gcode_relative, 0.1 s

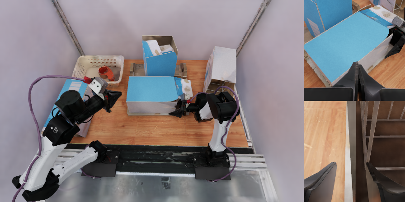R 281 -87 63, -1 100 -5, 100 1 0, 36. L 184 158 396, 75 -65 -12, -66 -75 0, 0. Camera -175 -3 952, 51 3 -86, 3 -100 -2

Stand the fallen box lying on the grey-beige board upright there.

T1 G91 G1 X-0.3 Y0.0 Z0.3 A0.0 B0.0 C0.0 S36.4
